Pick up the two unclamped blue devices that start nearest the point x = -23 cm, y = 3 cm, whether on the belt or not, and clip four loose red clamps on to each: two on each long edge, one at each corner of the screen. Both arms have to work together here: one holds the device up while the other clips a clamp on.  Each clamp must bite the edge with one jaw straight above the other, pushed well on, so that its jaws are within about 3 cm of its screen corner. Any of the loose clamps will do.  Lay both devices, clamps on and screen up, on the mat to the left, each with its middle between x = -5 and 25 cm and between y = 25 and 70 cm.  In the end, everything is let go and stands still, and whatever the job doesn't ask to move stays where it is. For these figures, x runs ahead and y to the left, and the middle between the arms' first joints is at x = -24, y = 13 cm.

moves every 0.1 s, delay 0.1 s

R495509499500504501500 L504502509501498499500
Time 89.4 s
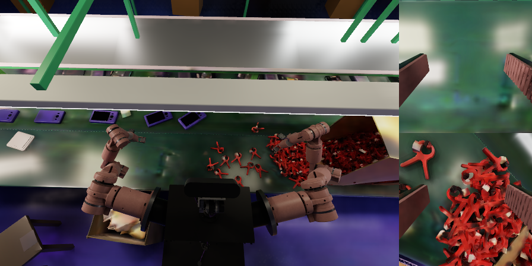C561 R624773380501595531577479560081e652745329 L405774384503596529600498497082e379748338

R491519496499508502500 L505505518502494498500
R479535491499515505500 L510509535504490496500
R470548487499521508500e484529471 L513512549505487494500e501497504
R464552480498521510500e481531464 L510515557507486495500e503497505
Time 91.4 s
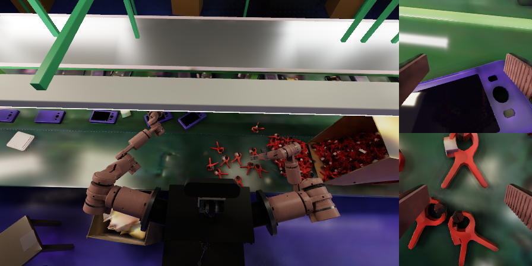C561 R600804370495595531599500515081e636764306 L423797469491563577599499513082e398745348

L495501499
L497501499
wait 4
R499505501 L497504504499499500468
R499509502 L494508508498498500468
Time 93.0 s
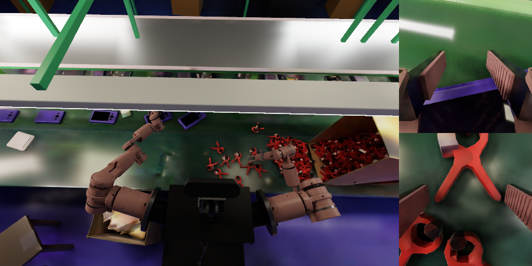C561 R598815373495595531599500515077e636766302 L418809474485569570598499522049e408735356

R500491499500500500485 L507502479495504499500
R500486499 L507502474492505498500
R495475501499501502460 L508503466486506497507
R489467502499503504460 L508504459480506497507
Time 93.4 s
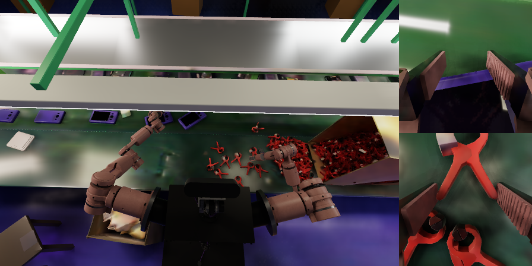C561 R598811372494595530599501515062e634765304 L421808466490576565599499516050e403740353

R473462505497509510460 L510502455477505496519
R459460506494514515460 L510503450474505496516
R448459508491517519474 L509503448478502497512
R500500500500500500483 L500500500500500500500
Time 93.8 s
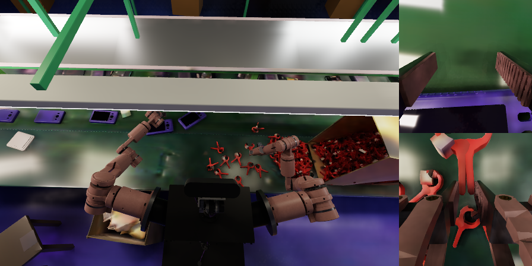C561 R582793375480595524597522494018e624763316 L422809453494588547599500513070e401737354

R500500500500500500483 L500500500500500500500
R491493498496506504483 L497503487494498500500
R490492503499502503490 L500500497
hold
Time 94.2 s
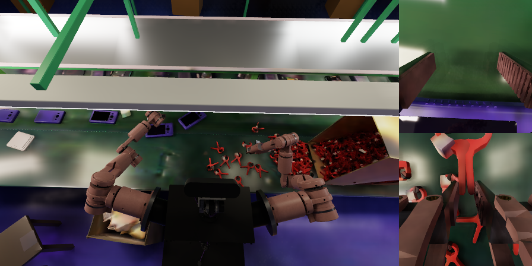C561 R582793374480595524597522494018e620762319 L422810453493588547599501513070e401737354

hold
hold
L500499502500500500485
L499499504500500500485
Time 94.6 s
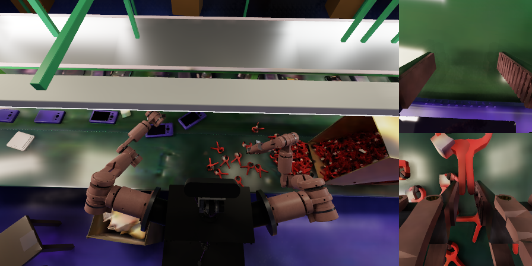C561 R582793374480595524597522494018e620762320 L422810453493588547599501513067e401736355

L498495506500500500489
L498491507
L499480503
L500471498
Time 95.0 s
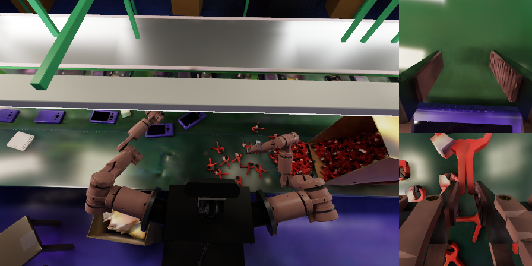C561 R582793374480595524597522494018e620762320 L422806455494588546599501513056e402734356

L500468497
L501468496
L501476496
L501484498
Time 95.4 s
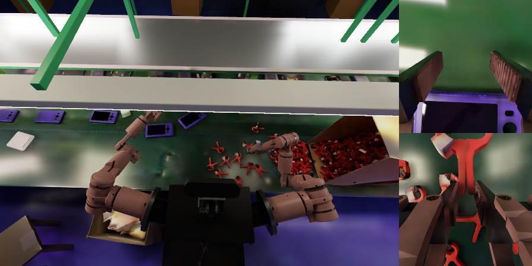C561 R582793374480595524597522494018e620762320 L423793453494588547599500512056e400733357

L500493499
hold
hold
hold
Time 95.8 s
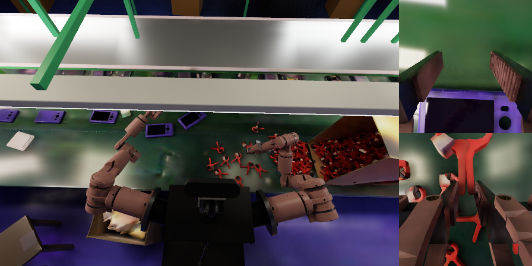C561 R582793374480595524597522494018e620762320 L422792453494588547599500513056e399732358

L504504491496501499525
L509507483492502498525
L513508478490502498518
L515509475488503498500
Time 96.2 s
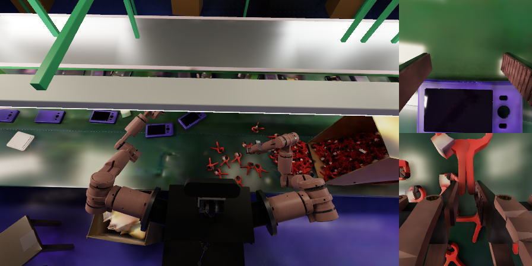C561 R582793374480595524597522494018e620762320 L425794446496593538599500511080e400731358

L511505484492502499500
L505501494497501499500
L502501498
hold
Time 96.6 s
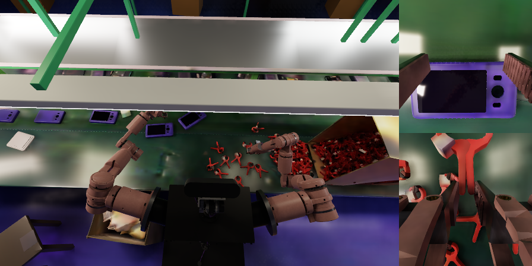C561 R582793374480595524597522494018e620762320 L428795442498595530600499508080e402729359

hold
hold
L499505502499500500490
L498511503499500500490
L498521505499500500492
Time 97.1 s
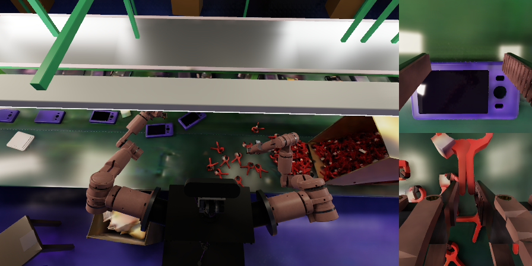C561 R582793374480595524597522494018e620762320 L427798442498596529600500508072e403728360

L497529507
L497528505
L498525503
L499519499
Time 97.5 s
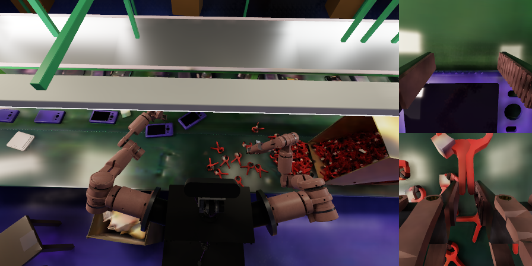C561 R582793374480595524597522494018e620762320 L426810445498596529600499509071e405729360

L500513495
L502506490498501500500
L503504484497502500500
L504501477496504500500
